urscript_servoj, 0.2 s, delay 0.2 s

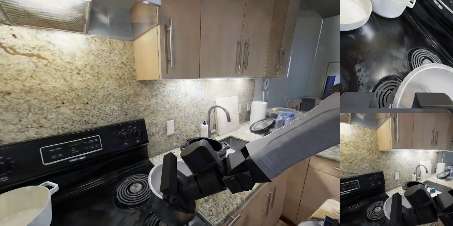R joints 45 91 48 6 0 -24, 307 284 147, 57 57 -59, 81 -47 34, 14. Camera 4 425 515, 87 -43 -24, -44 -90 -3
servoj([0.7917, 1.5810, 0.8435, 0.1073, 0.0063, -0.4222])
rq_move(207)

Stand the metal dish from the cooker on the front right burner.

servoj([0.8626, 1.6009, 0.8244, 0.2039, -0.0242, -0.4371])
rq_move(255)
